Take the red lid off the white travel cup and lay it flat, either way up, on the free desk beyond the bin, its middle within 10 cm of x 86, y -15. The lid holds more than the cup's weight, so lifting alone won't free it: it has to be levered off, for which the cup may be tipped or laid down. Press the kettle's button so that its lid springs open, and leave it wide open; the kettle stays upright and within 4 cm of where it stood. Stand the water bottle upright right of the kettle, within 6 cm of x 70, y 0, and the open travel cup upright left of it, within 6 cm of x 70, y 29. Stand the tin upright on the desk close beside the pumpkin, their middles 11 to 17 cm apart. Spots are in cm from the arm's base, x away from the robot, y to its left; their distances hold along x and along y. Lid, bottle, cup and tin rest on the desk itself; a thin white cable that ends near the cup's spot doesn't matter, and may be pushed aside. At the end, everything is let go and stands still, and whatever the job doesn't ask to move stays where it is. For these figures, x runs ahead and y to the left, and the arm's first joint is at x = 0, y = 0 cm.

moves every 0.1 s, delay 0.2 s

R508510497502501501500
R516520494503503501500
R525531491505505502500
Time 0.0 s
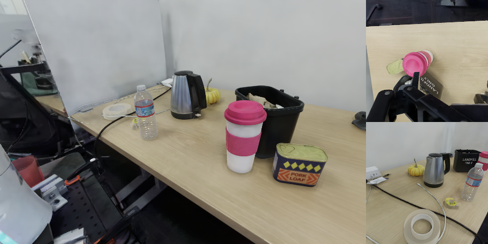C528 R496485362514596474430528565089e401419297

R530538489507506502500
R532541489507506503500
R522530493506504502500
R522529494506503502500
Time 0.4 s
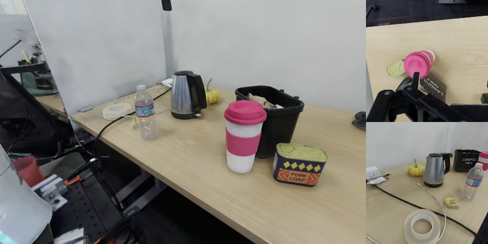C528 R504494359511597477433524570089e404419298

R523529494507503502500
R526533492508504502500
R521528493507503502500
R523530493507503502500
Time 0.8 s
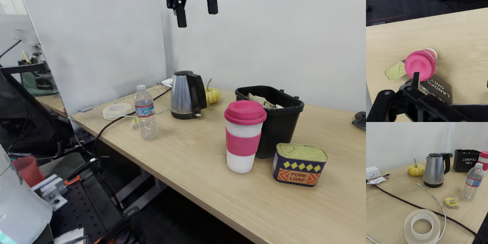C528 R511503356509598481436520574089e408418300

R524531494508503502500
R528535492508504503500
R523528493507503502500
R524529493507503502500
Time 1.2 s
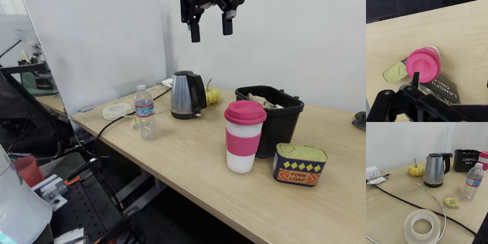C528 R517512354506599487439514578089e413418303

R526531494507504502500
R527532493507504502500
R524528493506503502500
R523525494506502501500
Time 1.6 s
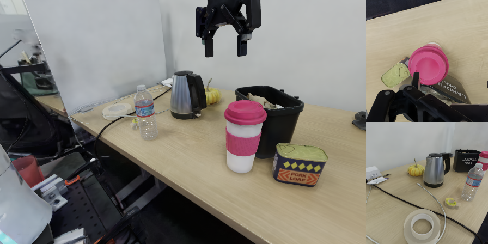C528 R523520351504600491442510581089e419419305

R521520497505502501500
R519516498505502501500
R518513499504502501500
R517510499504501500500
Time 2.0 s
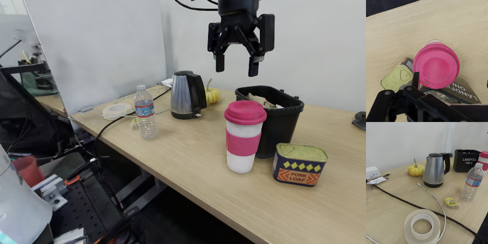C528 R529529348501600495446505584089e425419308

R516508500504501500500
R515506500504500500500
R514506500503500500500
R514505500503500500500
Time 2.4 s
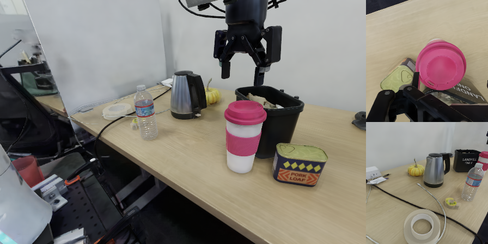C528 R531532348500600497447503585089e428420310

R514506500503501500500
R512504500
R510502501
R508499501
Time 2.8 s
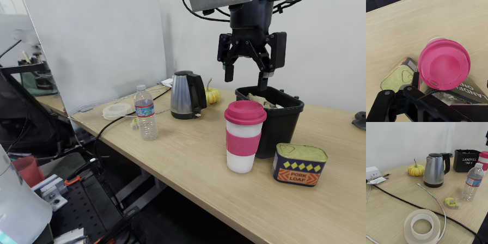C528 R533534347500600498448501585089e430421311

R508498502
R507498502
R507498502
R506499501
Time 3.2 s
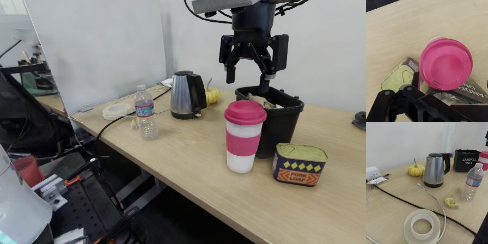C528 R534534347500600499449501586089e431421311

R504499500
R502500500
hold
hold
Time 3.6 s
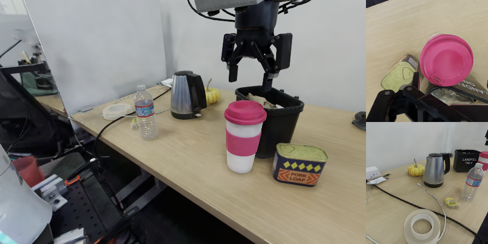C528 R535534347500600500448500585089e431421312

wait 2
R499507500
R499515500
R499522500
R498525500
R496524499
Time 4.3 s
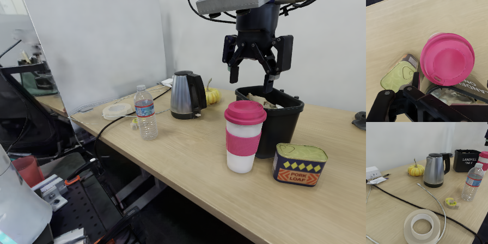C528 R536535347500600500448500585089e432421312

R495517499
R495513499
R494510499
R494510499
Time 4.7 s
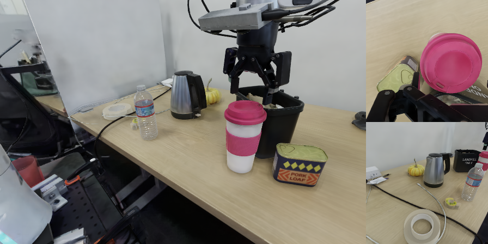C528 R537542347500600500448500586089e435422314

R494511499
R494512499
R494512499
R494509499
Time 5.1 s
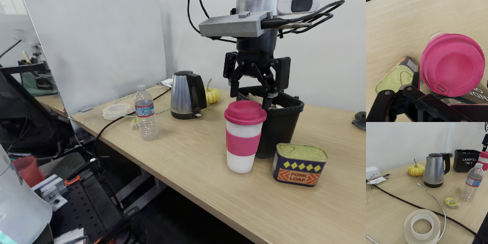C528 R537544347500600500448500586089e437423315

R494506499
R494503499
R494502499
R494501499500499500460
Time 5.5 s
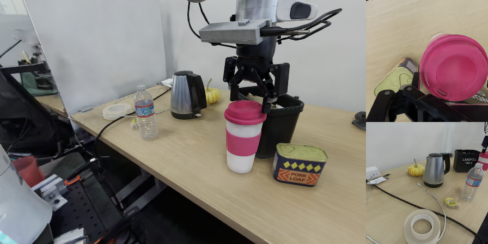C528 R537546347500600500448500586089e437423316

R495500500500499499460
R496498500500500499460
R496499500500500500460
R494502499500500501460
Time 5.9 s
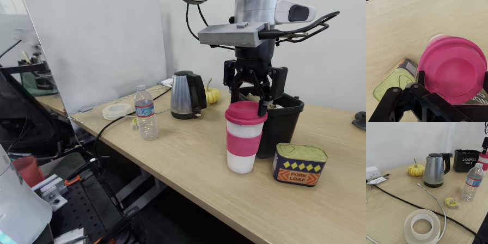C528 R537546347501600501448500585074e437423315

R495500499500500500460
R496500499500500500460
R496500499
R496500499
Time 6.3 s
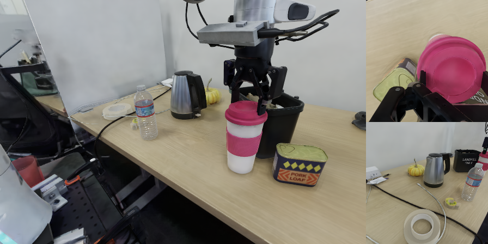C528 R536547347501600501448500585073e437423315

R496500499
R497500499
R497500499
R497500500
R498500500
hold
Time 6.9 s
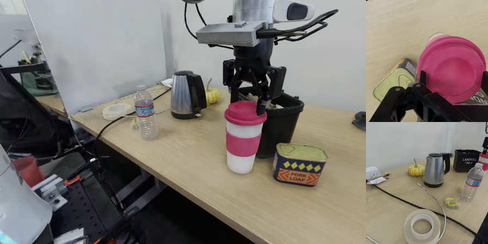C528 R536547347501600501448500585073e436423315

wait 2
R498487499499502500490
R496474498499504500490
R489458504499507500490
R483443511499511500490
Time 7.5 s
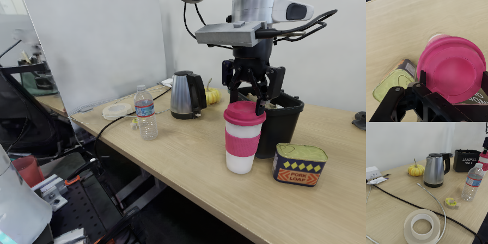C528 R535546347500600501448499586073e434422314

R477447521499511499490
R473456529499511499490
R471468533498510499490
R479480523498508499490
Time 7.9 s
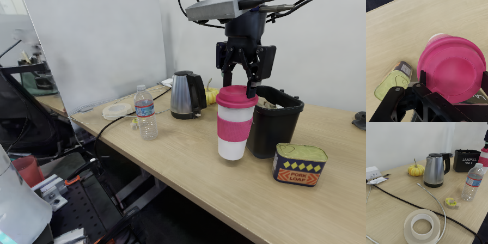C528 R530535351499600502455498589073e429420311

R479485523497508499490
R479486524497508499490
R476485529497509499490
R481485524498507499490
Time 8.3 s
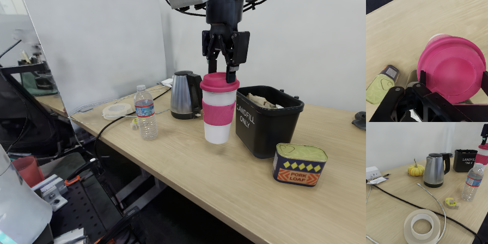C528 R521531361499600502462498592073e423419309

R479484525498508498490
R478483526498508498490
R475482530498509499490
R480484524498508499490
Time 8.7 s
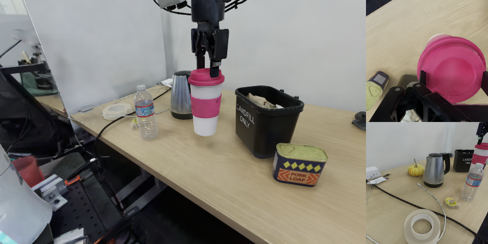C528 R514529370499600502466498594073e421419309

R480484526498508499490
R479484527498509499490
R476483532498509499490
R480484527498508499490
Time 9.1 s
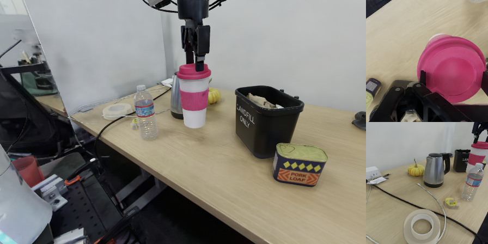C528 R506527379499600502473498596073e418419309

R480483529499508499490
R480482531499509499490
R477481535499510499490
R482482530499508499490
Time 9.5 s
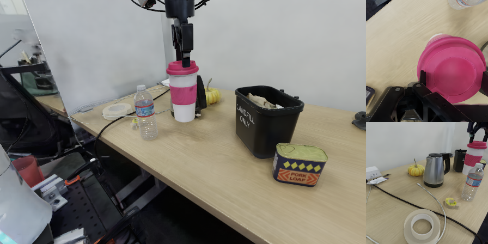C528 R499526387500600501477499597073e416419309

R481481533499508500490
R481481535499509500490
R478480539499510500490
R483482534500508500490
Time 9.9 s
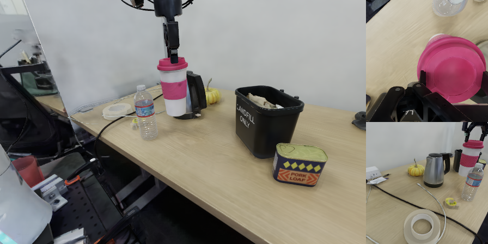C528 R490524396501600501484500599073e415418310

R482483536500508500490
R481484538499509501490
R478484542499510501490
R483486538499508501490
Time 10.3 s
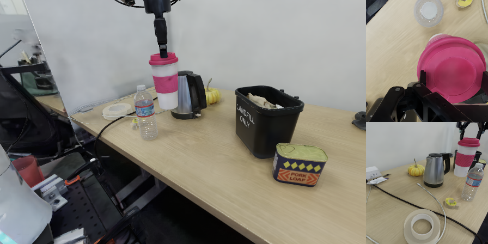C528 R484521403502600501489499599073e414419311

R483487540499508501490
R482488542499509502490
R480487546499510502490
R484488540499509502490
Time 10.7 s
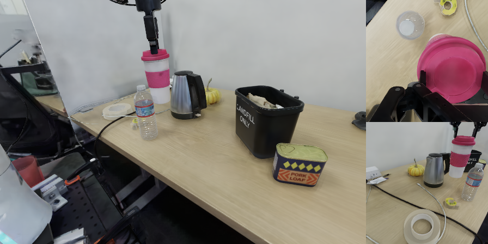C528 R475519413502600501496499600073e414419314

R484491542499509501490
R485493545499509501490
R483494549499510501490
R488495542499508501490
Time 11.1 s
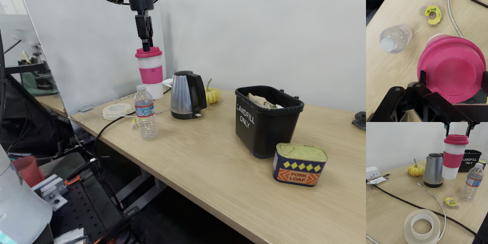C528 R468518423501600501502499600073e416420318

R491497544498508500490
R494500546498509500490
R493502552498510499490
R496501545498508499490
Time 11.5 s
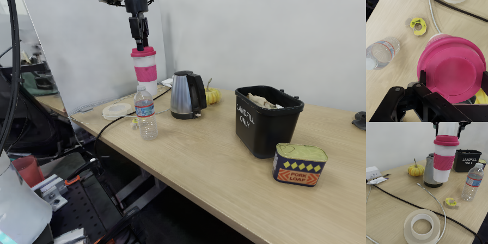C528 R462519433500600502508498600073e419421324

R502504547498509500490
R509506549498510500490
R514507554498511499490
R514506546498509499490
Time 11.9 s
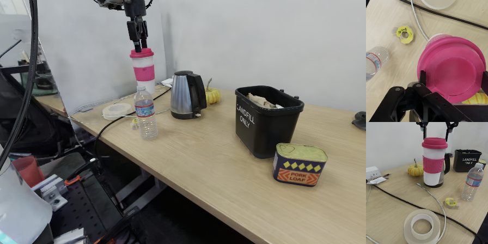C528 R459521444500600502515498599073e423424332

R522507544498509499490
R530508542498509499490
R538508543498510499490
R534506537498509499490
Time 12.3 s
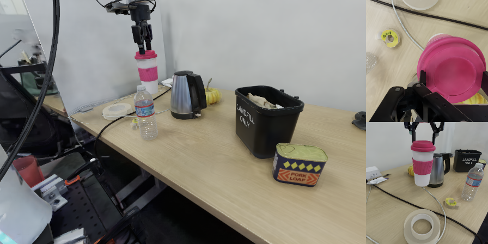C528 R462525454500600502521498598073e429430341

R537508537498509499490
R538509537498509499490
R542510539498510499490
R536508533498508498490
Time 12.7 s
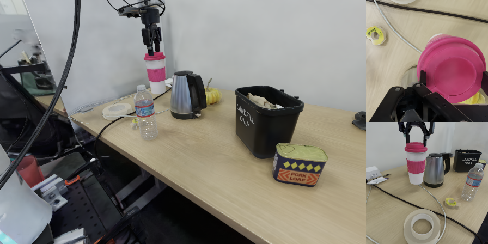C528 R470527462499600502527498596073e434435348

R536514532498508498490
R533517530497508498490
R531518528497508498490
R528516525498508498490
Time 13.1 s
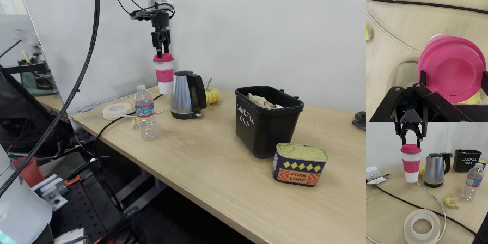C528 R479532470499600502533499594073e439445356

R522516520498506497490
R517515515498505497490
R513513510498504497490
R511510508498503497490
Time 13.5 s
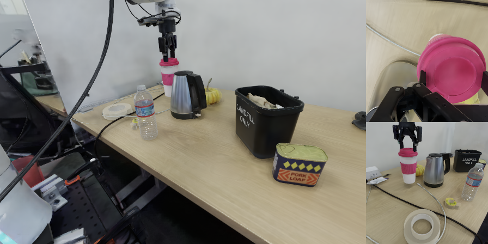C528 R484538474498600501536499593073e442452362

R511508507498503497490
R511507507499503497490
R511508507499503497490
R511509507499503497490
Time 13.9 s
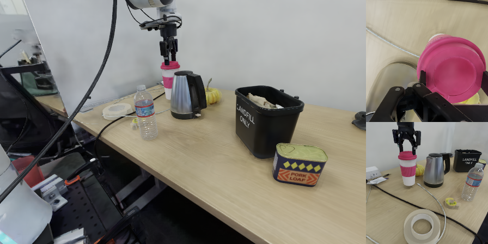C528 R484541475498600501536500593073e443454363

R511506508499503497490
R511504508500503496490
R511501508500503496490
R511500508500503496490
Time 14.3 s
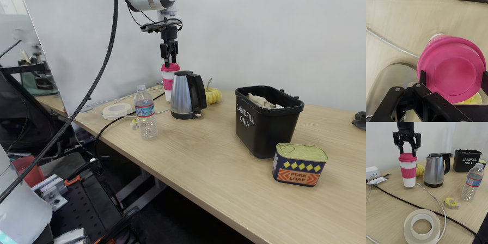C528 R484543475497600500537501593073e443455364

R511499507500503496490
R511500507500503496490
R509500507500503497490
R506500505
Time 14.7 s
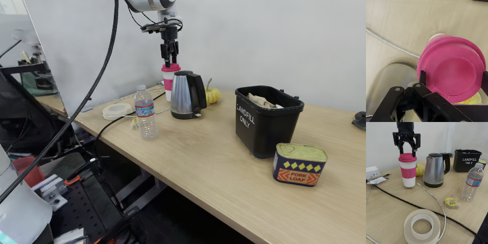C528 R485543475499600500537501593073e443456364

R503500503
hold
hold
R499498498
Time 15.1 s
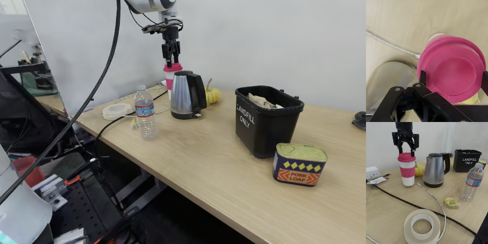C528 R487544477501600500539499592073e443458366

R499499497
R499499497
R498499497
R499499498
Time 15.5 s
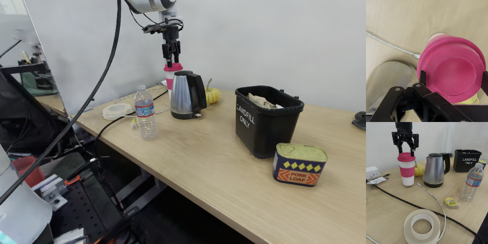C528 R487543477501600500539499592073e443458366

R499499498
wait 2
R499503499
R499508499
R499514499501499500490
R498521498503499499490
R498526498505499498490
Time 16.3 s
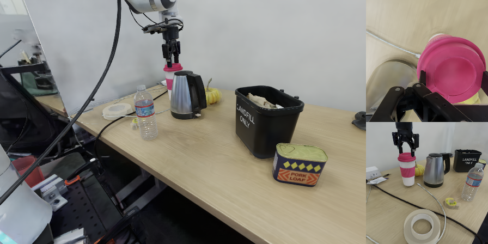C528 R487544477501600499539500592073e443458366

R499528497507499498490
R499526494506500498490
R499532490504500498490
R500532492504500499490
